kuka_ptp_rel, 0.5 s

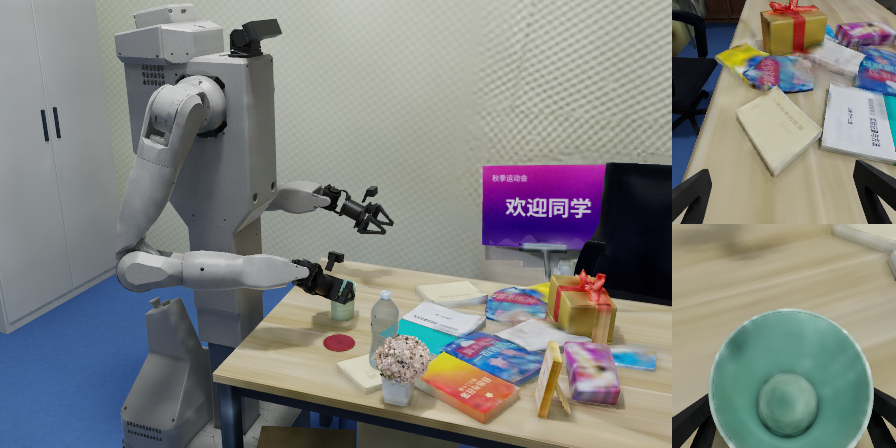R joints 15 -20 22 107 16 -20 51, 371 8 85, 24 77 -59, 96 -29 0, 89. L joints -31 5 3 -126 5 26 1, 442 252 221, 93 -1 -36, -1 -100 0, 89. Camera 972 -1649 948, -33 88 -34, 94 35 0

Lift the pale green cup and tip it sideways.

R: PTP_REL {A1 -0.45, A2 0.57, A3 0.47, A4 -0.77, A5 0.27, A6 -0.61, A7 -0.01}
R: GRIP(75.6)
